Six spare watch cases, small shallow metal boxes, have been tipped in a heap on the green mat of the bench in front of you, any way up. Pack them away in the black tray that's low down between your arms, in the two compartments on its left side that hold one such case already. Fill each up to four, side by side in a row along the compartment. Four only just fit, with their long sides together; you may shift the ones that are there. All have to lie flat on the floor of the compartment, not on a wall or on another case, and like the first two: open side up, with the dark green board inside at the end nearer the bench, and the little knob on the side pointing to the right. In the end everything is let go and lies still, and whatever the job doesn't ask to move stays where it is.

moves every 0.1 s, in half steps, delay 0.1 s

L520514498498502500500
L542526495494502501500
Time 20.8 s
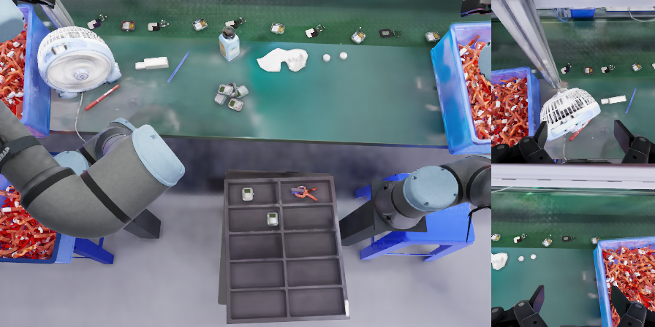C571 R643678404503587549600499496087 L374683413502589546600500496087

L571546490492504503500
L595562487488506503500
L613572483486506504500
L623578482486508504500
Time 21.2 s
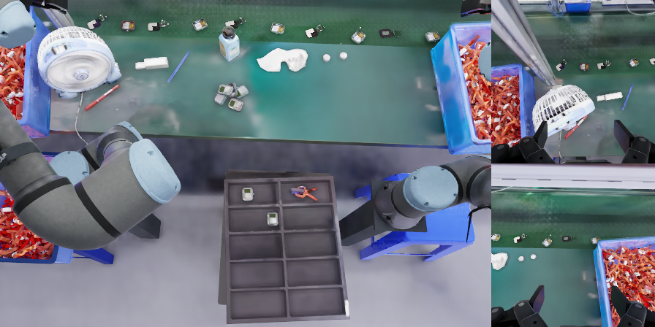C571 R643678404503587549600499496087 L381688412502590543600501495087

L629582481484508504500
L631584481484508504500
L633586480484508504500
L633586480484508504500
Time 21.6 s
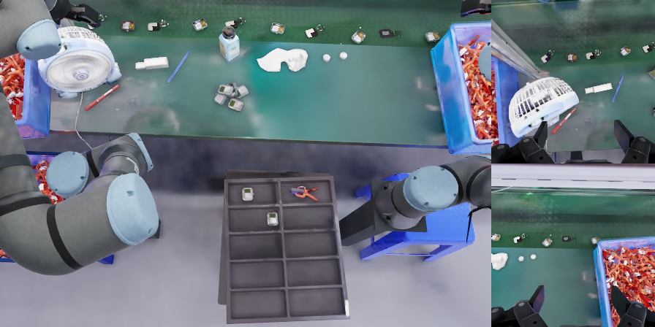C571 R643678404503587549600499496087 L396698410502593537600502491087

L633586480484508504500
L633586480484508504500
L633586480484508504500
L633586480484508504500
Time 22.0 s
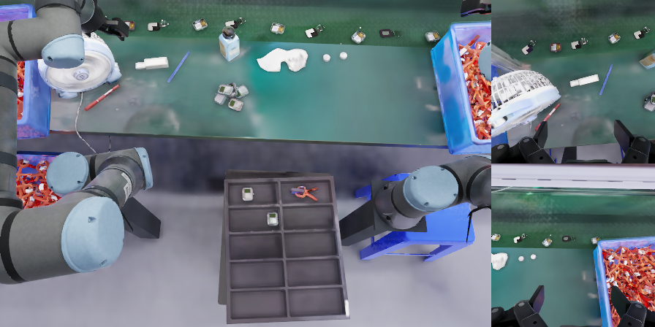C571 R643678404503587549600499496087 L412708407502595530599502488087

L633586480484508504500
L635586480484508504500
L635586480484508504500
L635586480484508504500
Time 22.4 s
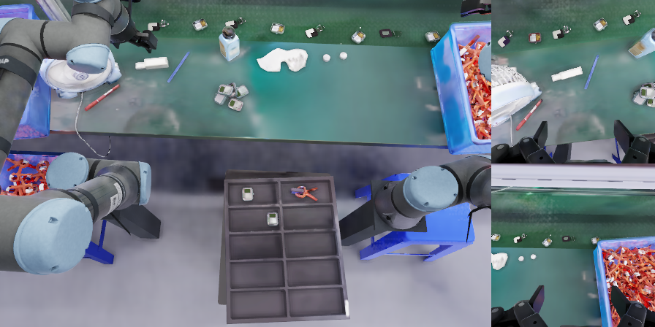C571 R643678404503587549600499496087 L428718405501597524599503484087

L635586480484508504500
L635586480484508502500
L635584482484508502500
L635584482484508502500
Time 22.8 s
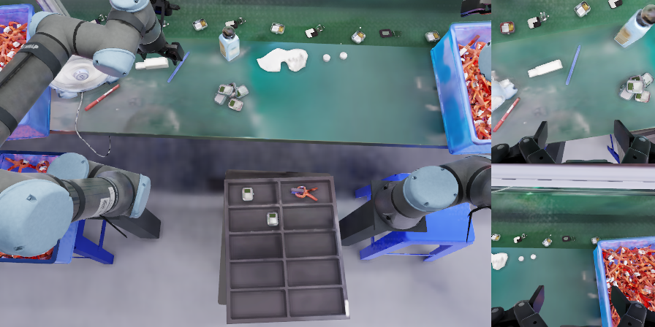C571 R643678404503587549600499496087 L444729403501599517598503480087

L633584482484508502500
L633584482484510502500
L635586482486510502500
L635586480486510502500
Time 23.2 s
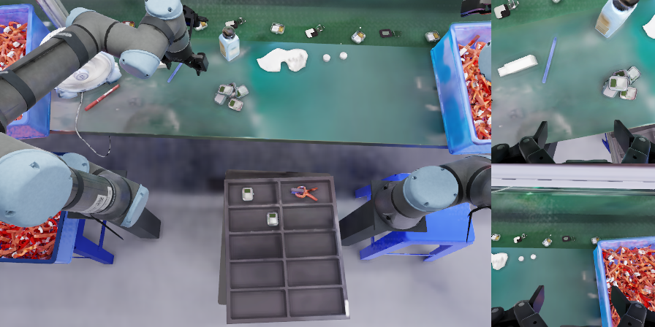C571 R643678404503587549600499496087 L460739401500599510597502477087

L635586480486508502500
L635584480484508500500
L617572484486506500500
L601562486488506499500
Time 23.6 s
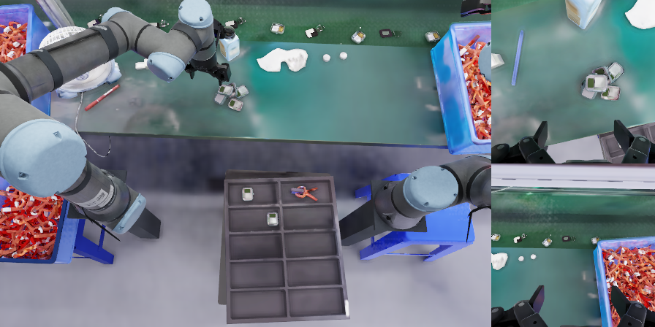C571 R643678404503587549600499496087 L476749398500600504596501473087

L570542492492504499500
L544526495
L526514497
L514508498
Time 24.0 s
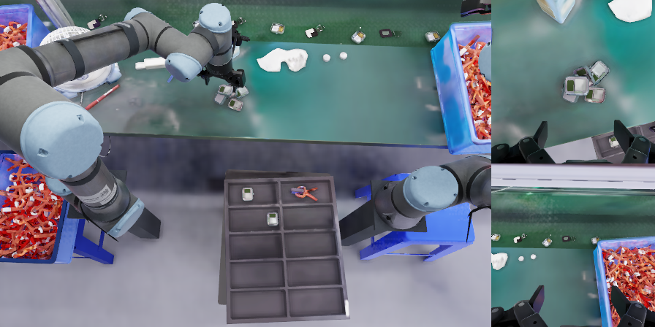C571 R643678404503587549600499496087 L485755397500600500596500471087

L508504501
L504502502
hold
hold
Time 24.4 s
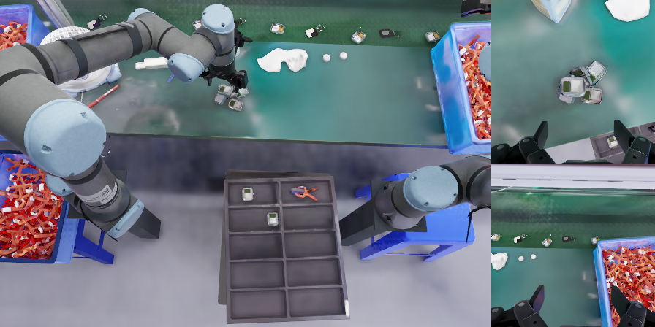C571 R643678404503587549600499496087 L486756397500600500596500471087

hold
hold
L497508512498500496473
L497516527493500493473
L496532549488502487473
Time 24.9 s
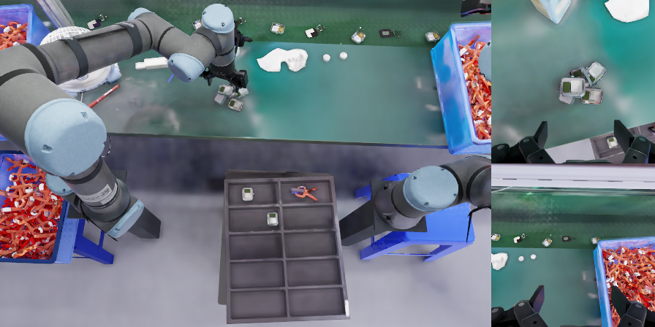C571 R643678404503587549600499496087 L487756397501600500596499471087

L496546565484502482490
L496546565484502482483
L497542561486500482500
L497530543488500487500
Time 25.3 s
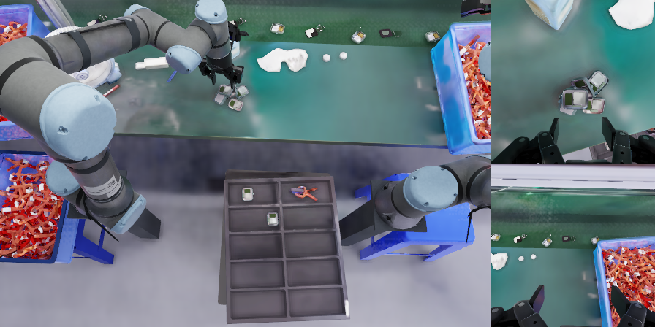C571 R643678404503587549600499496087 L486760404507600494595491471060

L499520526493500493500
L500512514
L499506508
L500504504
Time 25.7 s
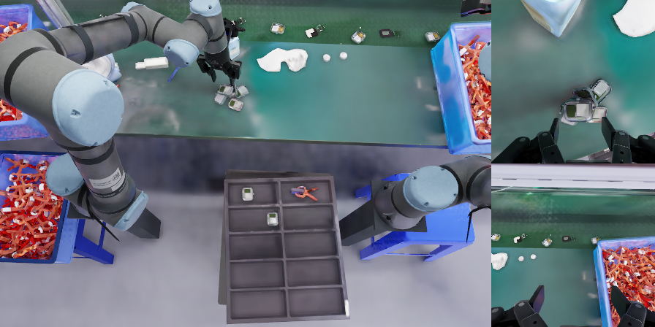C571 R643678404503587549600499496087 L486763408511599490595486471060

hold
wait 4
L502514498
L504528496
L503542494
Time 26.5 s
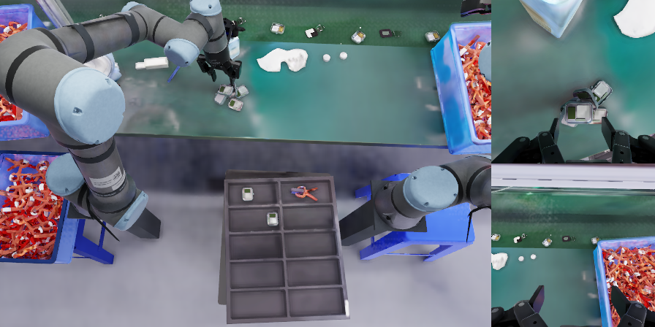C571 R643678404503587549600499496087 L486764409511599490595486471060

L505554491
L505554491
L505550493
L503542494
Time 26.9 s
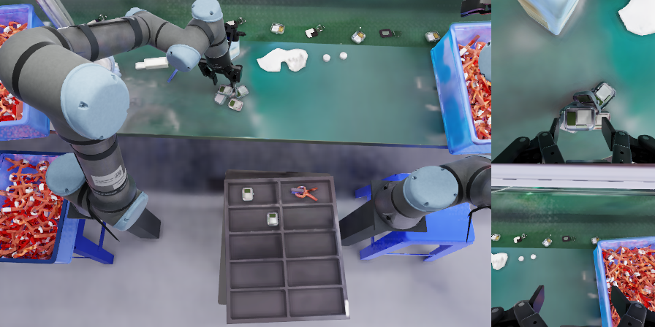C571 R643678404503587549600499496087 L487769408511599490595486471060

L503534494
L502524496
L502516496
L502510496
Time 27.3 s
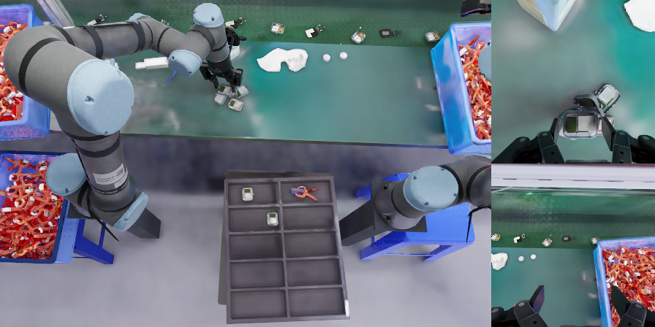C571 R643678404503587549600499496087 L487773408511599490595486471060

L500506496
L500504496500500500474
L500502498500500500474
L500502498500500500474
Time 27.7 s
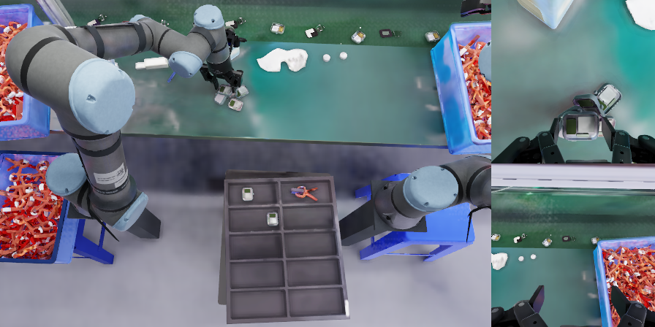C571 R643678404503587549600499496087 L487774407511599490595486471060

hold
L500500500500500500485
L500498502500500500485
L500498502500500500485
R478512501498502500463 L498478500
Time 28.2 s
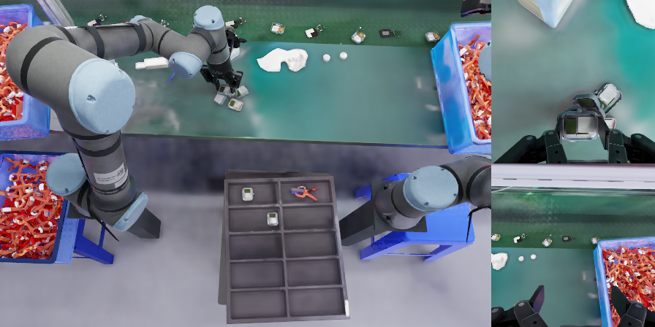C571 R643678404503587549600499496087 L487775407511599490595486471049

R456522499496504500463 L498458498502502500490
R413546500492510503463 L506448467504512500490
R377564498488514503490 L516444434506522499490
R347580500484516504479 L529458388508536499490
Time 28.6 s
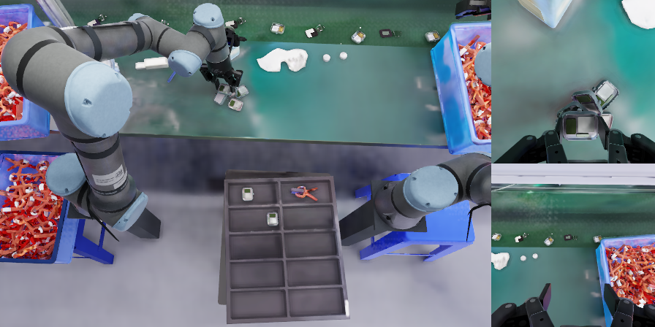C571 R638680404503588548600499495065 L487771406511599490594486470049

R329590498484518504493 L539474350508546501490
R321596499482520504500 L544488324510554501490
R314598498482520504500 L548494311510558501490
R312600498482520504500 L549498303510560501490
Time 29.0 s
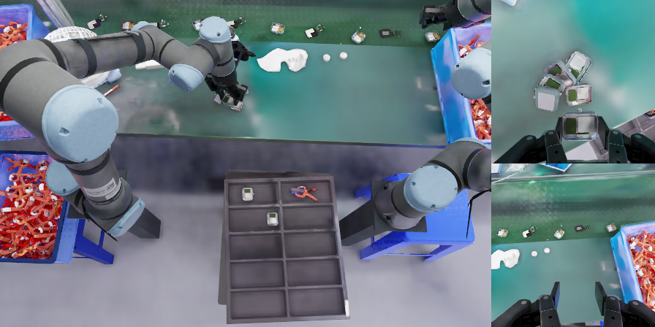C571 R618690405505591541599501487051 L492768390509599492588488453049

R312600498482522502500 L551500299510562501490
R310600498482522502500 L551504299510562501490
R310600498482522502500 L553506298510562501490
R310600496482522502500 L553518304510562503490
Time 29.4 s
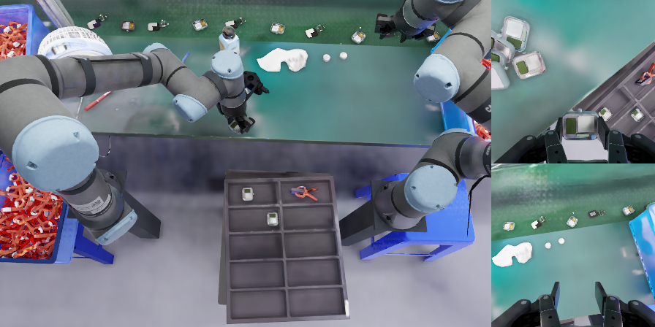C571 R596702405507594534598501479051 L498768366507600493573490432049

R308598496484522502500 L554528308508562503490
R308598496484522502500 L553548319508562503490
R308598498484522502500 L554566324508562503490
R308598498484522500500 L555588334508562503490
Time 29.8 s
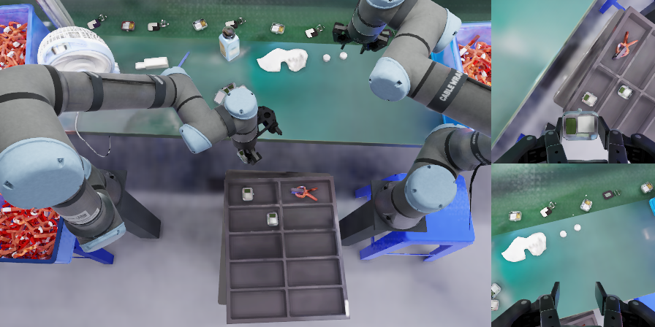C571 R573714404509596526595500470051 L505771343505600496553494416049

R308598498482522500500 L556606340508562503490
R308600498482522500500 L557620348506562503490
R308600498484522500500 L559630354506562503490
R308600498484522500500 L555636367507558505490
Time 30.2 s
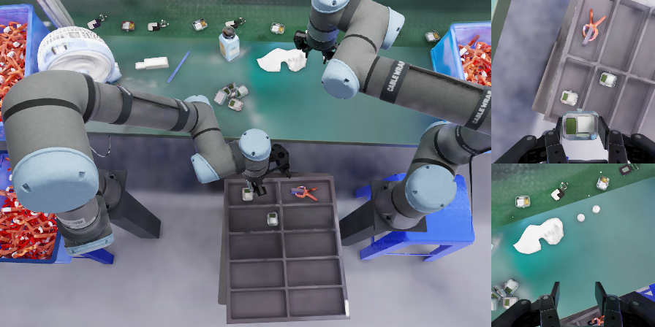C571 R551725404511598518592497461051 L511783323502600498530497405049

R308600498484522500500 L550638379505552505490
R308600498484522500500 L538622411504538504490
R308600498484522498500 L525606441502526502490
R308600498484522498500 L514574466502514500490
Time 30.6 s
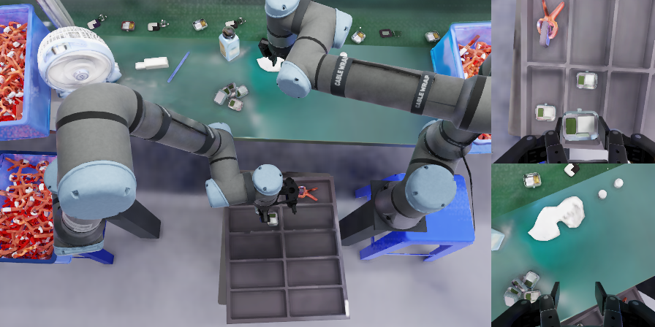C571 R528737404512599511588494453051 L517799309500600499509499400049

R309602500484522498500 L508546483500508500490
R308602498484522498500 L505526493
R310602498483522496500 L504512498
R323602499483522496500 L502506500
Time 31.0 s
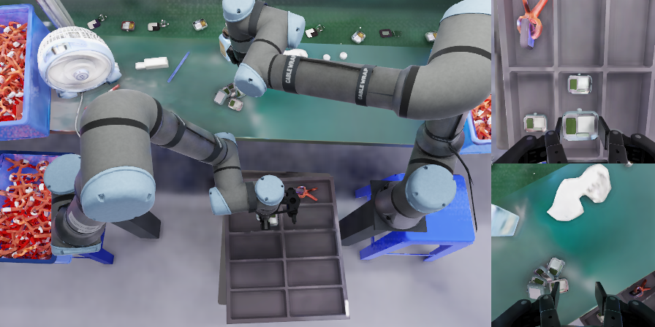C571 R505749405513599503583490446051 L519806306500600500504500400049

R333600498485520496500
R379594496490514497500
R419586495494510497500
R455562497496506498500
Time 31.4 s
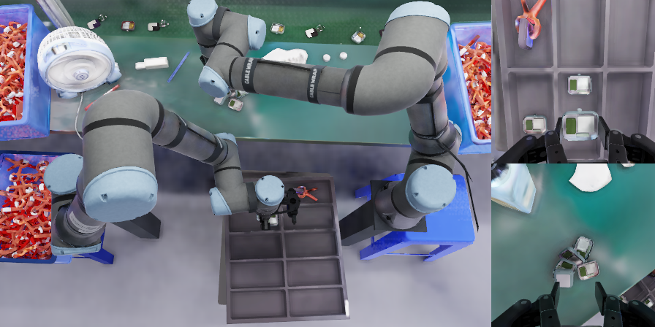C571 R486760404515599496579486440051 L519806306500600500504500400049

R477542497
R488524499
R494512499
R496506498
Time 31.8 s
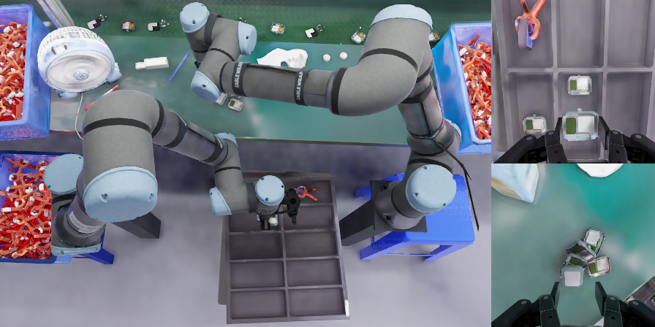C571 R482766404515599494577484439051 L519806306500600500504500400049

R498504500
hold
hold
hold
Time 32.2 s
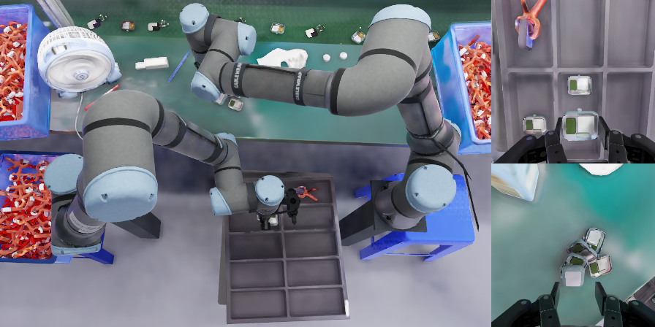C571 R481767404515599494577484438051 L519806306500600500504500400049

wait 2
R494514497507498493500 L500518498
R489528495513498488500 L497538494502500498490
R493548495513498488500 L497564492
R502564496511498491500 L493584491502502496490
R506562497507498493500 L493590493
R510558499 L495590495
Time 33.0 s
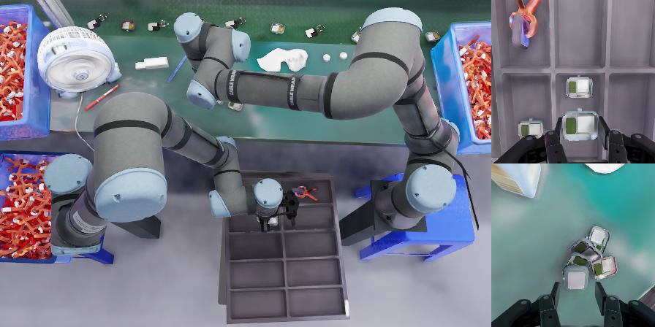C571 R480772404519598499577484438051 L519812305501600500504500400049

R510546499 L496576496
R508536499 L496562498
R508526499 L496546498
R506518499 L498536500
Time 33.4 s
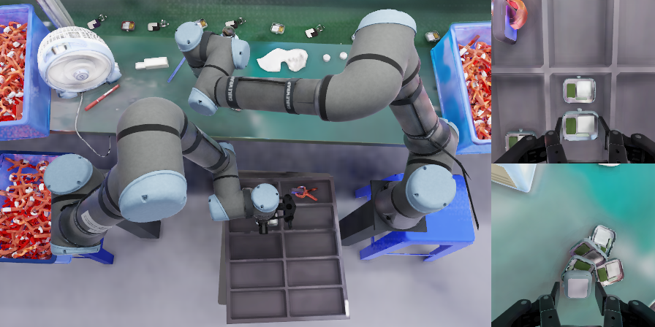C571 R481778404520598500577484439051 L518821305502600500504500400049

R504512500 L500524500
R504508500 L500518500
R502504500500500500474 L500512500500500502514
R502504500500500500474 L500508500500500502505
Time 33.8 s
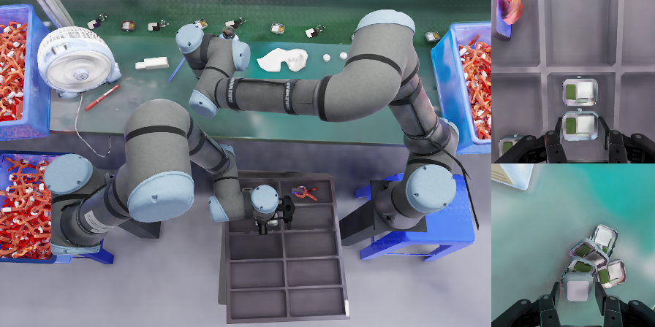C571 R482779404521598500577484439051 L518824305502600500503500400049

R502502500500500500474 L500506500500500502505
L498506500500500500505
R500500500500500500486 L498504498
R500500500500500500486
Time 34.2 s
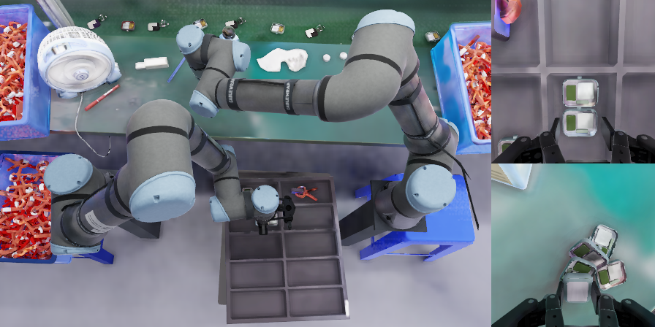C571 R482780404521598500577484439039 L518825305502600500504500400056

R500500500500500500486
hold
hold
hold
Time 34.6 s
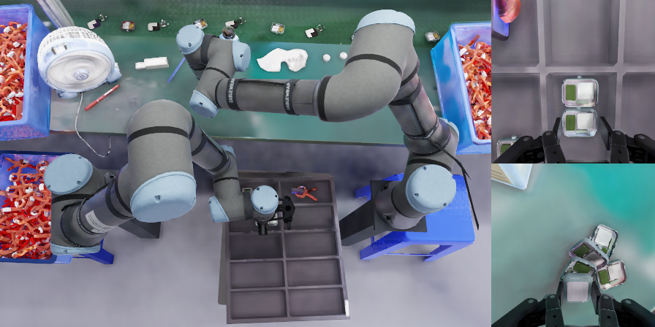C571 R482780404521598500577484439039 L518825305502600500503500400054

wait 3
R498474500 L502474500
R494450499 L502448502
R498418496495488507490 L501412508502504496500
R499390492491476513490 L497384512503508492500
R520380480486444532490 L493356539511524473508
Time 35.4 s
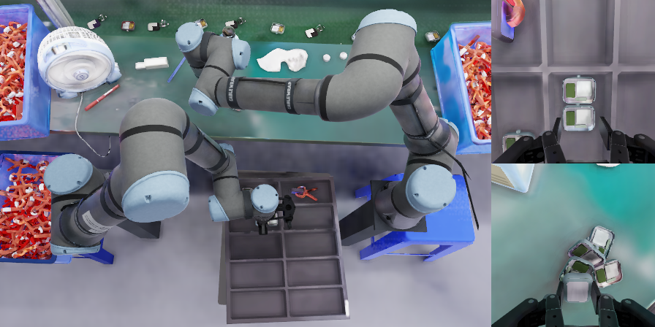C571 R482776403520598500578484440039 L518820305502600500503500400054

R541378471481414547490 L485338562519538455508
R560380463483388560490 L482324587529552438508
R573382455486372572490 L478314601538562427508
R579382452495362579490 L475310610547566422500
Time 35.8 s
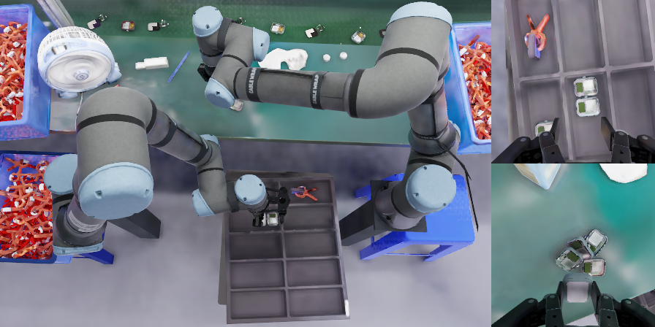C571 R485762400505600496594494467039 L517802311519598505490507401060

R583382450504360584490 L471306614553566421500
R585382450516360587490 L469306616561564422500
R587382450527362589490 L466306619567560422500
R587382450541366594490 L462308623576556425500
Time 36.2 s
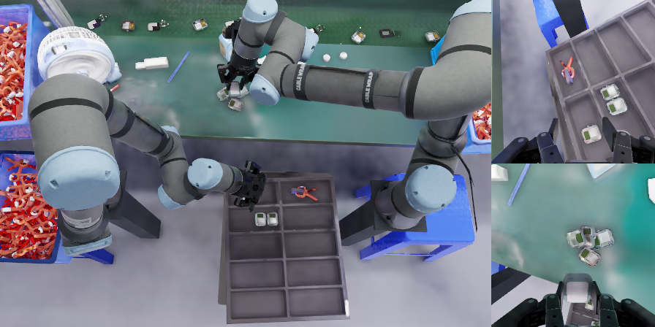C571 R495749394475596489593527524039 L514780325552584513470533410062

R586382448549370595490 L458310626580552424500
R586382448562376597490 L453314630586546425500
R586382448570382600490 L449318633590540427500
R589382449580392601490 L444324638594532428500
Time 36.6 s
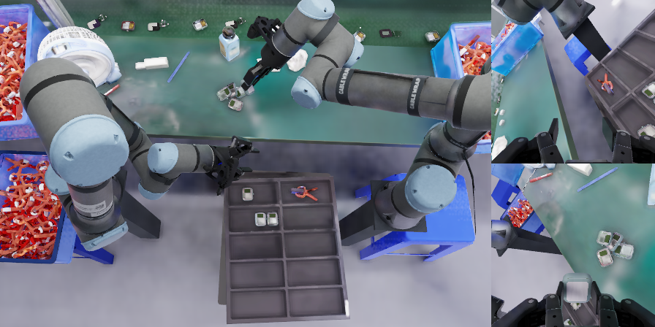C571 R505736388446583483551548572039 L510757340579557521469567433062

R589380449587398603490 L440328640597526430500
R577392451588414598490 L438332642599518432500
R565402450587426592490 L436336640599512434500
R531436458566448569490 L462362625586506444500
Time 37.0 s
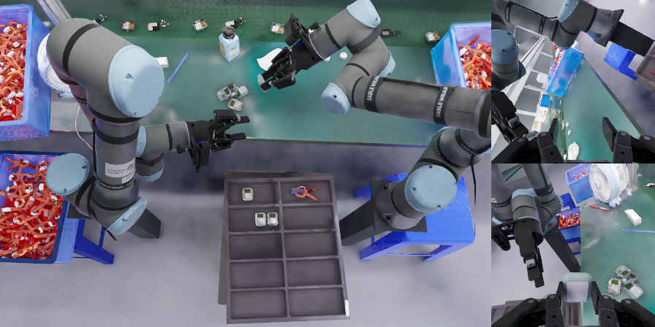C571 R515722383424561479496529596039 L504736358594520526489594467062

R502466466548466547490 L491388610573502455500
R491484477527482527490 L522426580549500470500
R488496485514490514490 L543450559530500482500
R491498491507496507490 L541470538517500490500
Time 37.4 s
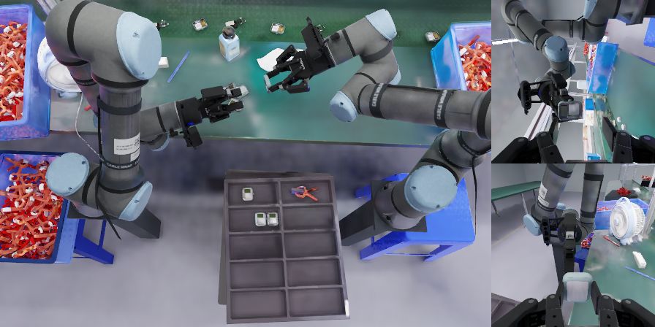C571 R517717378415547477476503597039 L502721371596493526508600498062

R495498495 L531482523507500495500
R498498496 L520490512
L509494507
L504496504
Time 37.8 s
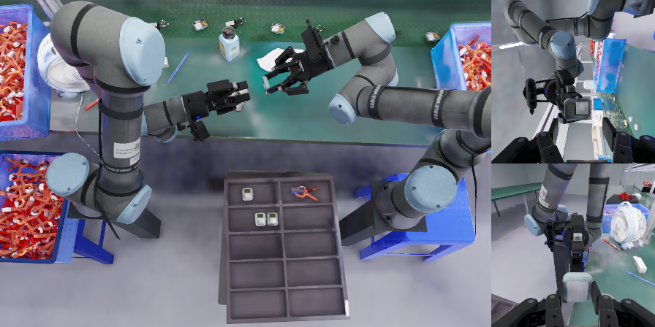C571 R516717378414546477474500597039 L506718374596488525511599503062

L502498504
hold
hold
hold
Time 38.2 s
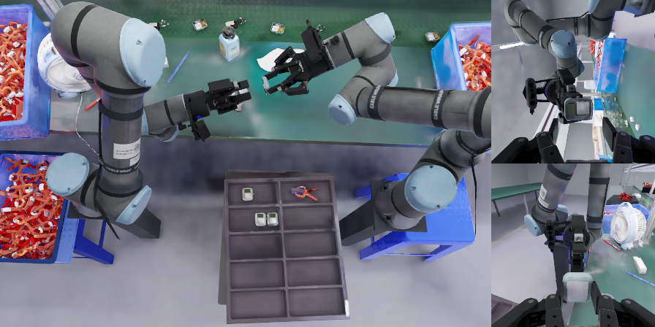C571 R516717377414545477474500597039 L507718375596488526511599503062

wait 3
L518498498500498498500
L536494496
L552492500
L563492505498498498500
L557494507
